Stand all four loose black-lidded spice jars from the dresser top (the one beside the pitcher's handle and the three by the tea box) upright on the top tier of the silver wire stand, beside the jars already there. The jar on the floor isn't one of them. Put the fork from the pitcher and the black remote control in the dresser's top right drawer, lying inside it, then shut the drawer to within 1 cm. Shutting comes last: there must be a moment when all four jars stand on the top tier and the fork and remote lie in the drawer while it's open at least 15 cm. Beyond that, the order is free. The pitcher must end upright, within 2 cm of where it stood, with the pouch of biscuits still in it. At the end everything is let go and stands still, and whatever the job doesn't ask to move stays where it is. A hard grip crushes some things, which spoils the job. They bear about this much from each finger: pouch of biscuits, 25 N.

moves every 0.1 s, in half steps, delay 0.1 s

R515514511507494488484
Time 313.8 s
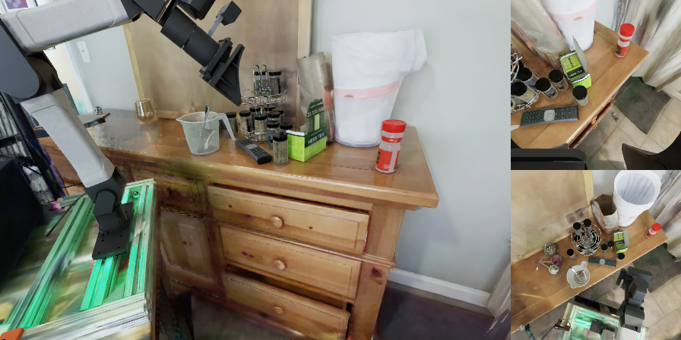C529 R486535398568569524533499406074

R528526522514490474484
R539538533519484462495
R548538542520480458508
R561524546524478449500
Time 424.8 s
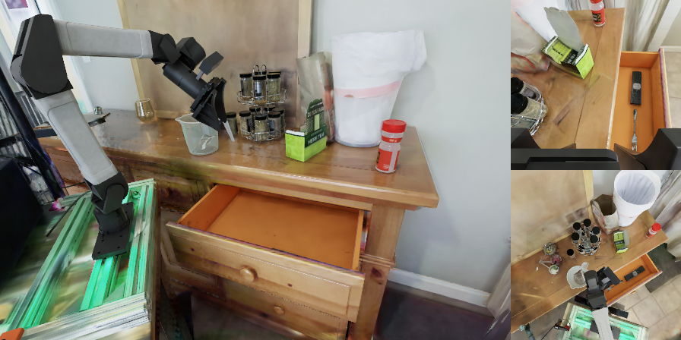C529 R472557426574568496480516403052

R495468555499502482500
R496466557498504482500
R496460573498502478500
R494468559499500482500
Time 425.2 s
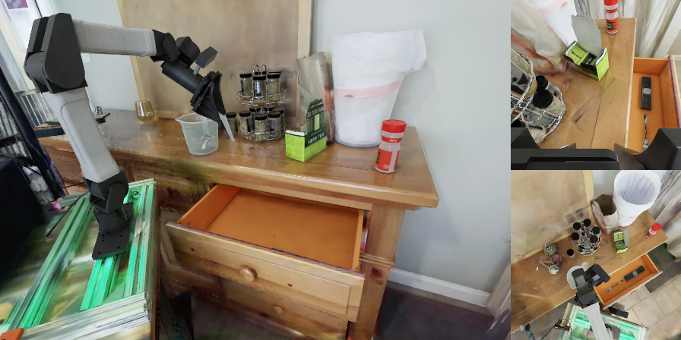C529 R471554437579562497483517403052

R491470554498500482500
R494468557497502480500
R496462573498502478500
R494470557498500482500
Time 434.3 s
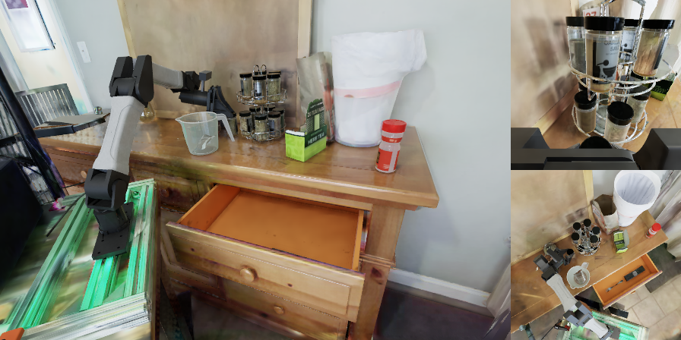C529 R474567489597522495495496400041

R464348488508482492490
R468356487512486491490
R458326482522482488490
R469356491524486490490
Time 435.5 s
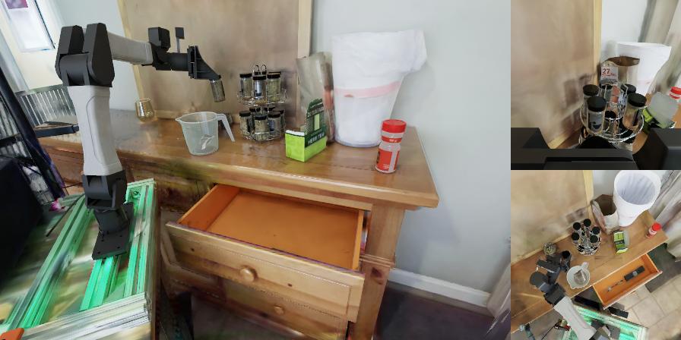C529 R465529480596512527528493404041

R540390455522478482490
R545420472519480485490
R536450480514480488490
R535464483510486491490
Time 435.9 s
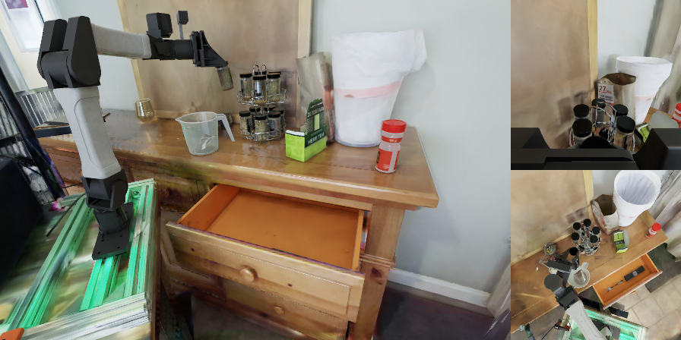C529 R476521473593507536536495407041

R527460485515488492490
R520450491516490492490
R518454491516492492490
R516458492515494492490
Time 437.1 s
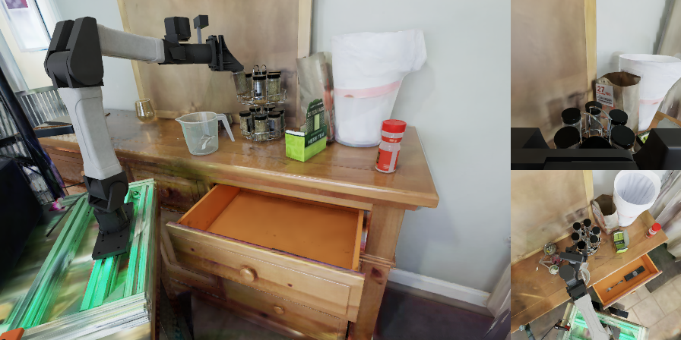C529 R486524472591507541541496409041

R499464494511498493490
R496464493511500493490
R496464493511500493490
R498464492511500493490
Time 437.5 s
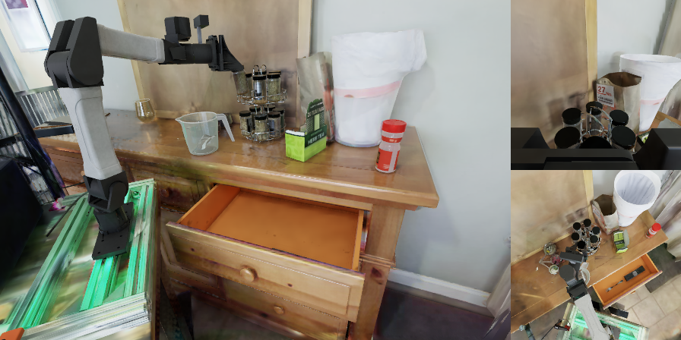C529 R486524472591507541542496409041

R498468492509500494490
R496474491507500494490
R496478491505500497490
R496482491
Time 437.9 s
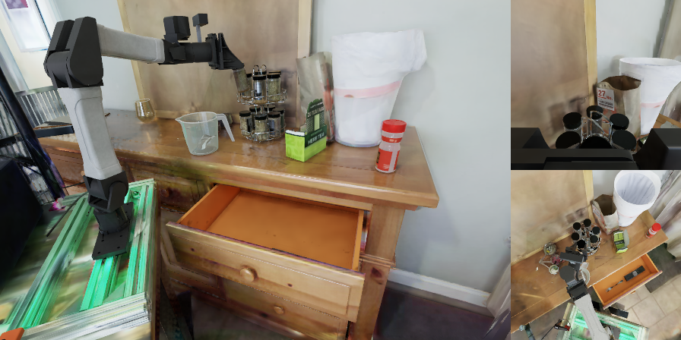C529 R486521472591504542542498409041

R497484495
R499492496
hold
hold
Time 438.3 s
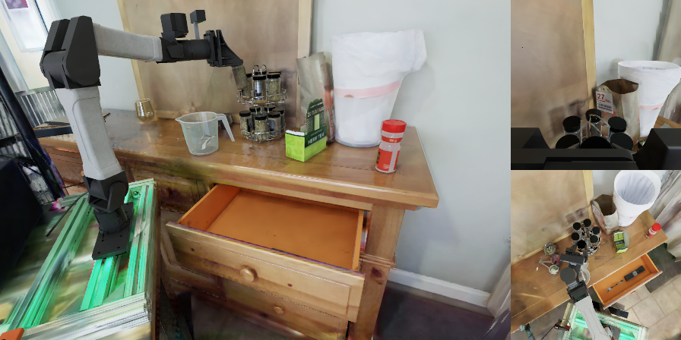C529 R485519471591502542542499409041

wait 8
R500508502
R501514504
R503520503
R505526505
R508530506499500504490
R510528508
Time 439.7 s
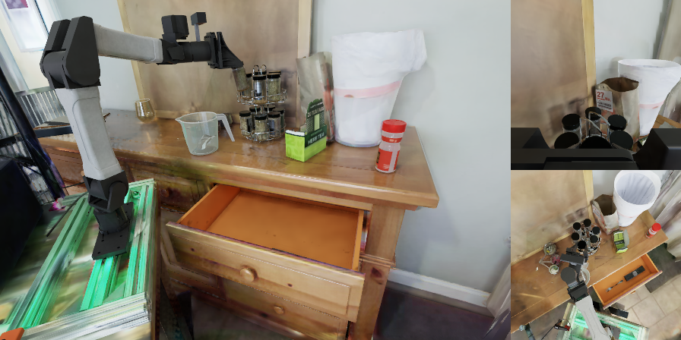C529 R486521471591503542542499409041

R511530510499500504490
R509538512498500507490
R510544514496500509490
R510550516494500510490
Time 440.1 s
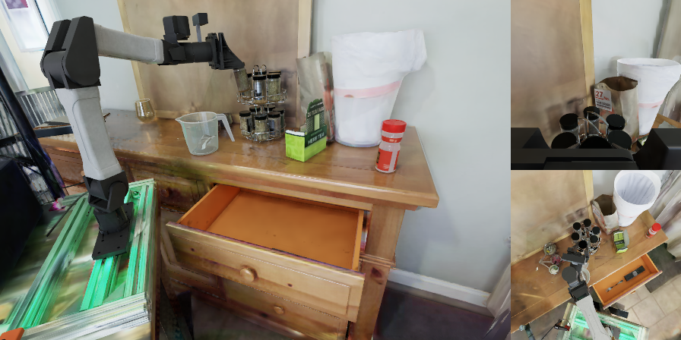C529 R487521470591503541541500409041

R510552516494500510490
R510552514494500510490
R507548513494500510490
R507550511492500510490
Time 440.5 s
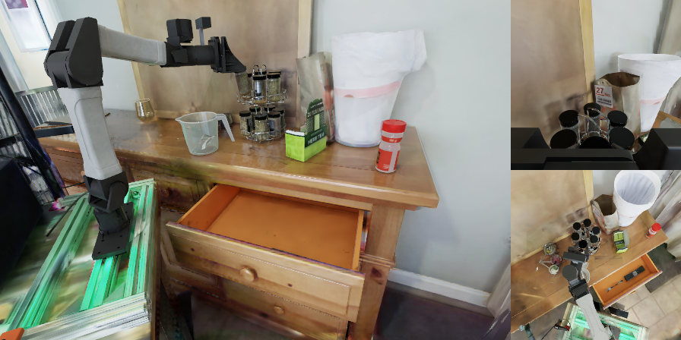C529 R488525471591506541541500409041

R507546511492500510490
R505542511494500508490
R504536509494500508490
R504532509495500505490
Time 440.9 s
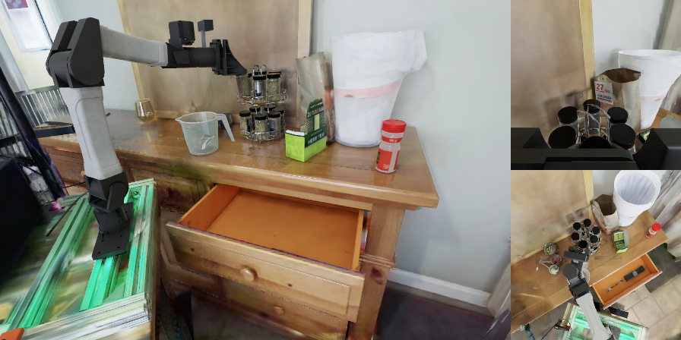C529 R488527471591508541541500409041

R504530509495500505490
R504530509495500505490
R504526507495500505490
R501518506
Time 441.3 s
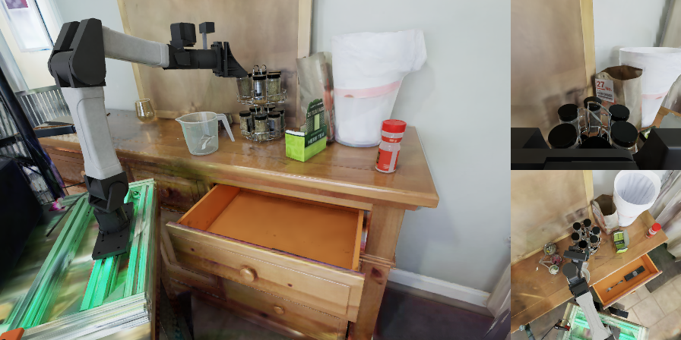C529 R488530472591510541541499409041

R500504502
R500494500
R500494500
R500494500
R500494500
R500494500
R500494500
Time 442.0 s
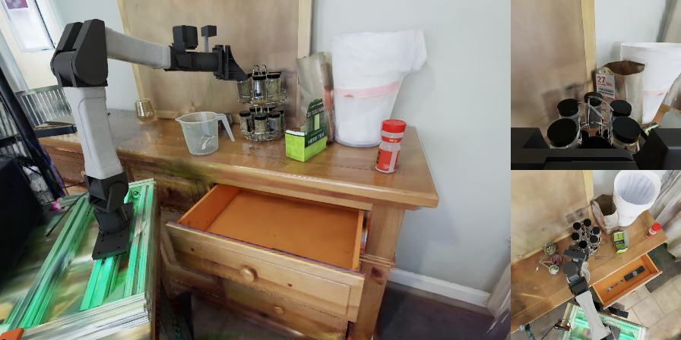C529 R489531473590512541541499409041

R500494500
R500494500
R498496500
R500496500
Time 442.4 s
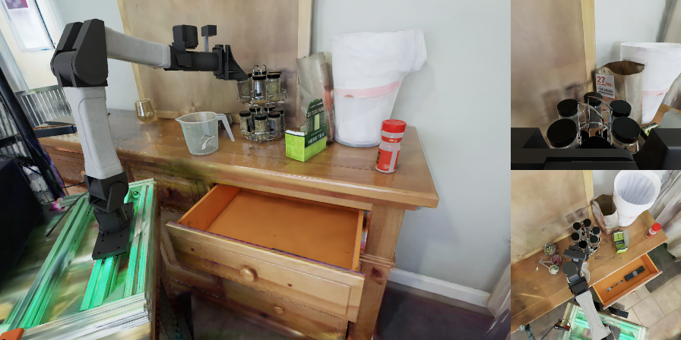C529 R489531472590512541541499409041

R500496500501500498514
R500496500501500498511
R500496500501500498510
hold
hold
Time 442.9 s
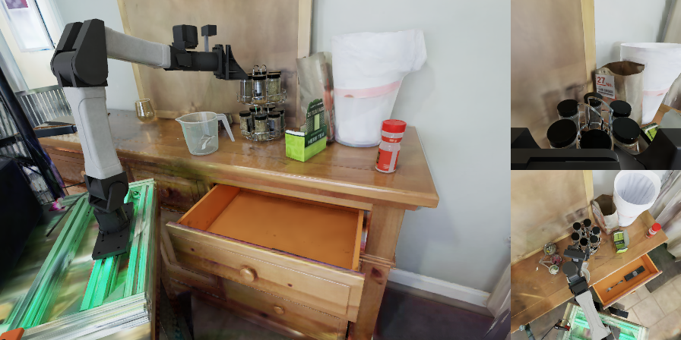C529 R489531473591511541541499409048

hold
hold
R498504499
R498504499
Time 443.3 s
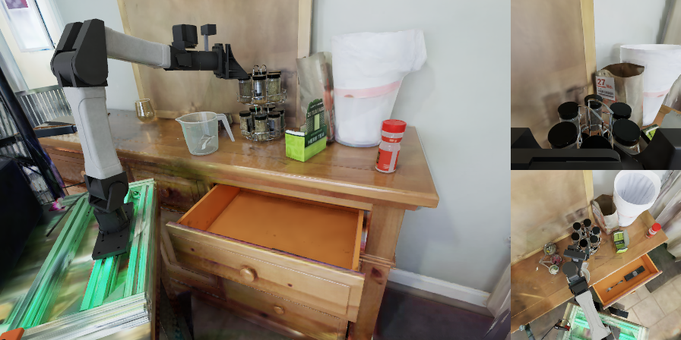C529 R489530473591510541541500409050

R498506499
R498506499
R473502484499500504500
R449500470500500506500
R439510445504500516500
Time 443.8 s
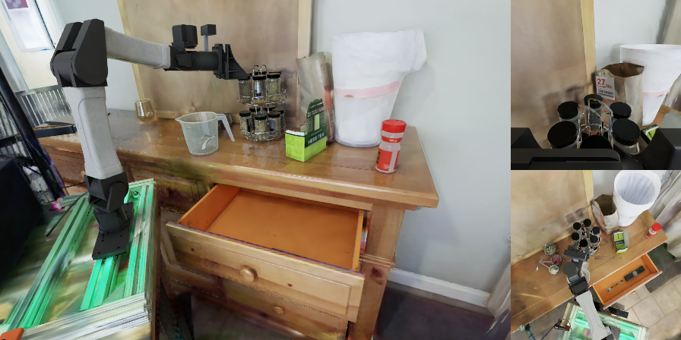C529 R488531472590511541542499409050

R435514432510500522500
R456516439512502522500
R463536437511502526500
R469556436509500529500
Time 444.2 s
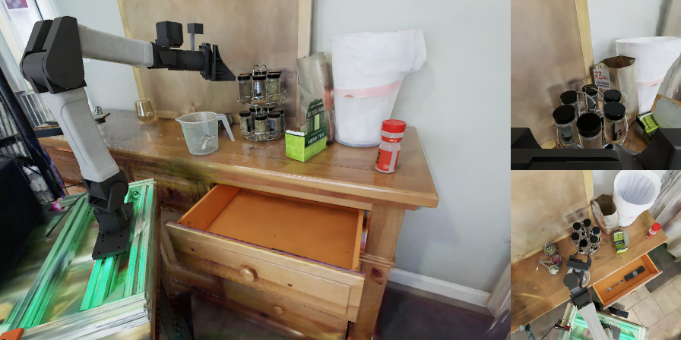C529 R478530463589514543543508410050

R469572425506500533500
R476554446505500528500
R473544449509498527500
R470546446511496528500
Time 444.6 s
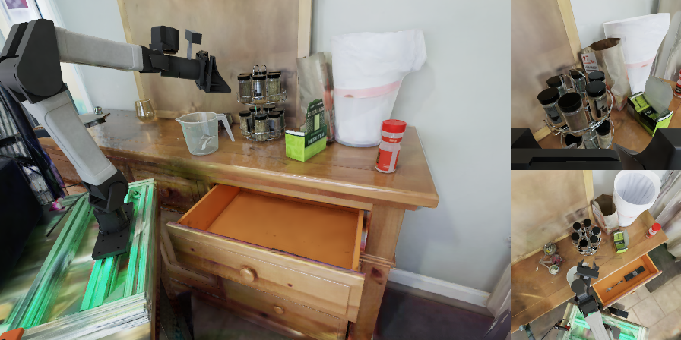C529 R475537454587523543540515410050

R463560429510496532500
R472548445506498525500
R469548450507496527500
R466552449507494529500
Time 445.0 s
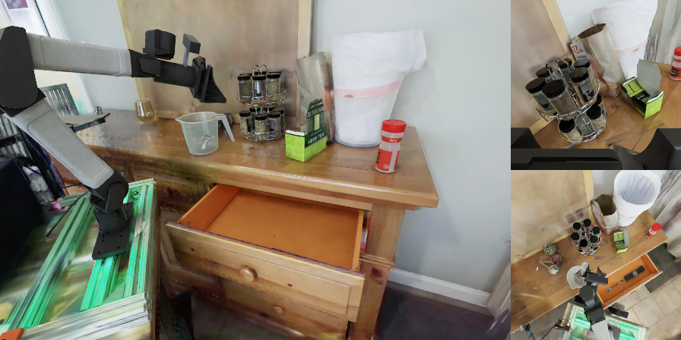C529 R472542444585529545539524411050

R462566431508496533500
R470552448505498528500
R467550451507496527500
R467552451507492527500
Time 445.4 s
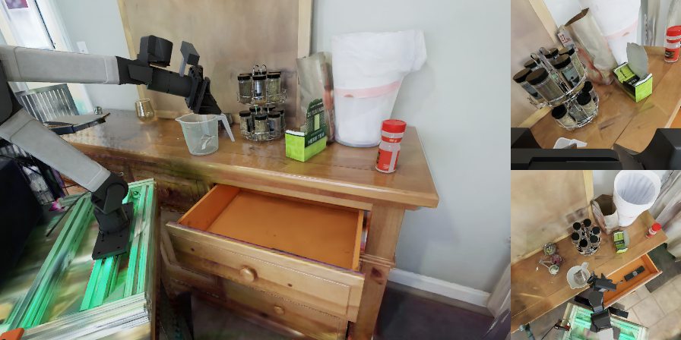C529 R469547434581535546536532412050

R462564433508494531500
R463568427507492529500
R461568434507490529500
R462568438507488529500
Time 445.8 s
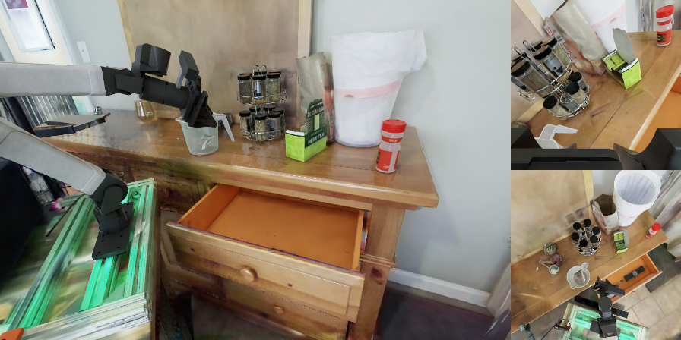C529 R466554423578540548533539414050

R461568442505486530500
R461568442505484528500
R459568442504484526500
R461568442506484523500
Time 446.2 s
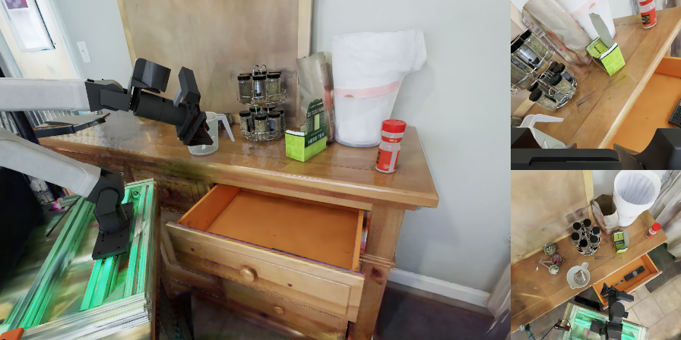C529 R464562410574546549527547416050

R461566442506484523500
R463564443505484521500
R465546470506482517500
R466544471506482517500
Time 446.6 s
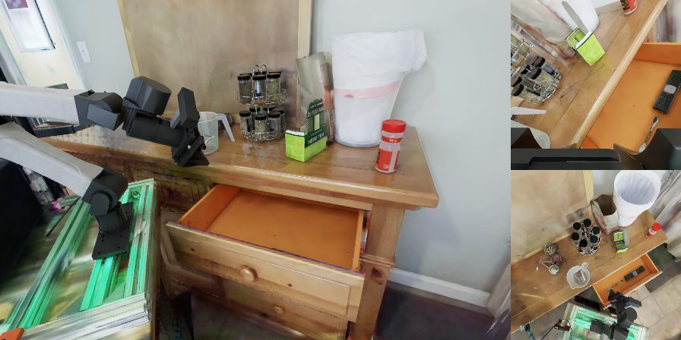C529 R463570397571550549522551417050

R470548464506486517500
R474556445505492519500
R473552457504492517500
R473546466506490515500
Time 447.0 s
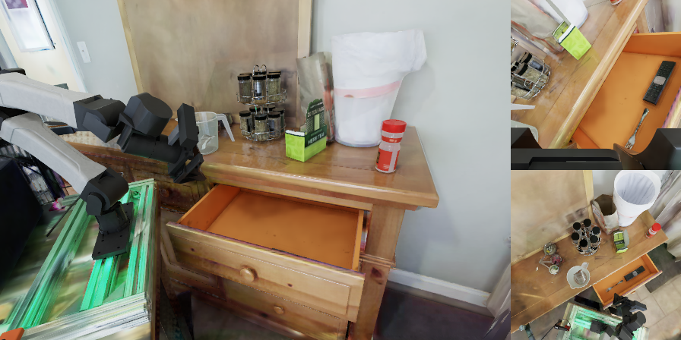C529 R462578386567555550517554417050

R475542465508490515500
R479546456508494515500
R481546451506496515500
R486540454505496513500
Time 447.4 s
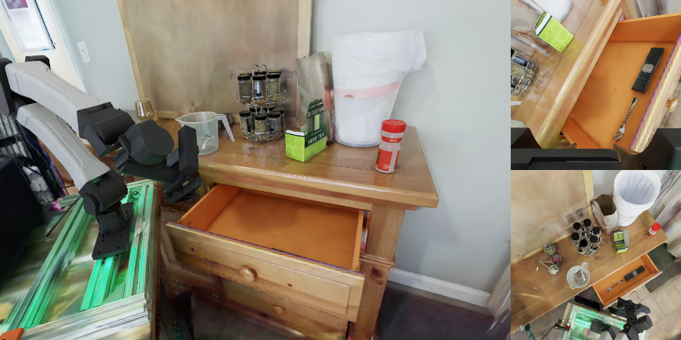C529 R460586378563559551512557419050

R495538454505496513500
R502534452505498513500
R508534449503500512500
R517544452506500515500
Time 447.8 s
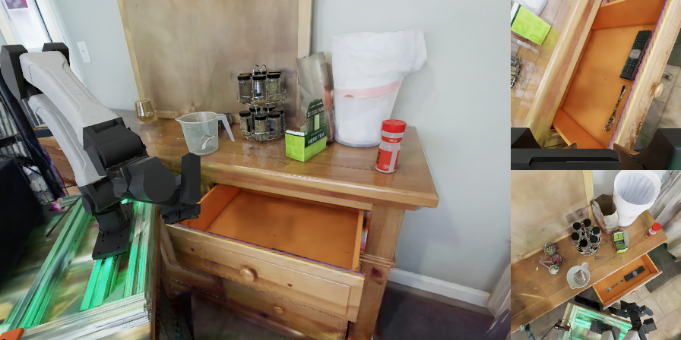C529 R459594370557563552505561421050

R522556455507502521500
R528566456508502525500
R526548463502504516500
R529552460500504516500
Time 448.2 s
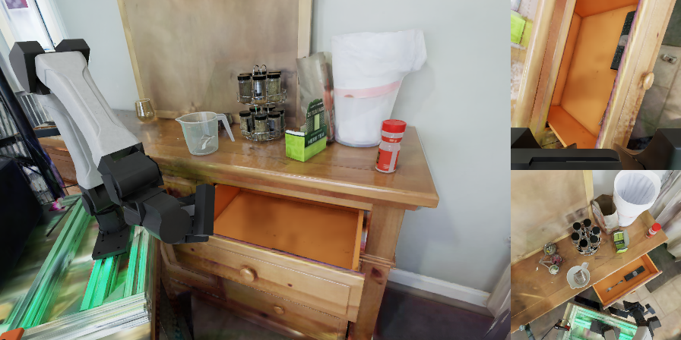C529 R460602367549566557497567426050

R531560459503504520500
R536576456507504529500
R527558466503504522500
R523556469504504524500
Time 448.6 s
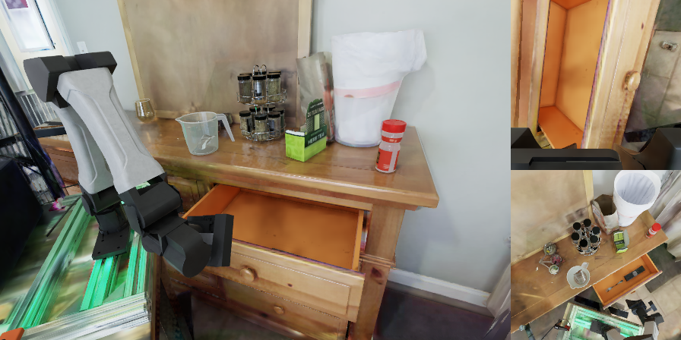C529 R465613362542568560489569429050

R524560473507504527500
R528572470513504534500
R527570483513506534500
R526558496512508532500
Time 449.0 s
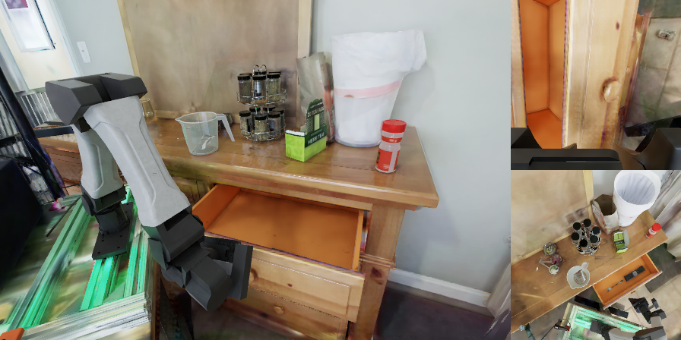C529 R471625356535570562480571432050

R525534518508508523500
R525518533506508515500
R527506549505508511500
R533504558504508507500
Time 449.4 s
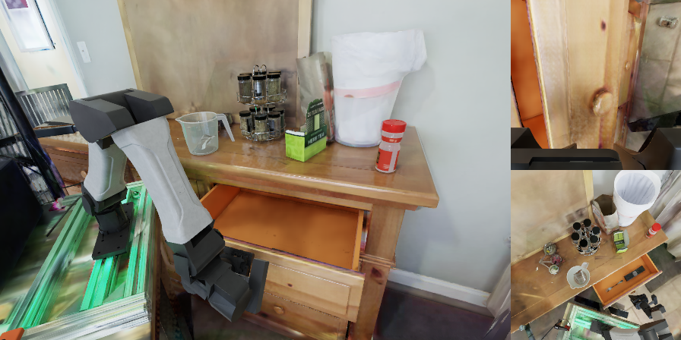C529 R475629360531570564474571434050

R539502571503508505500
R546500583502506501500
R540500570500506502500
R540500570500508502500
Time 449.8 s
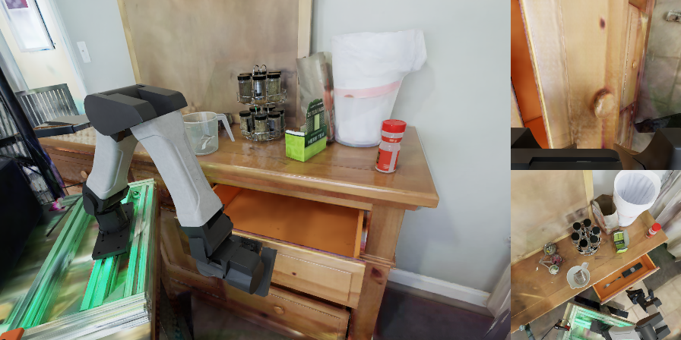C529 R479629370530570565472571435050

R539500573501508504500
R536500561499508502500
R538500569499506502500
R539500573497506505500
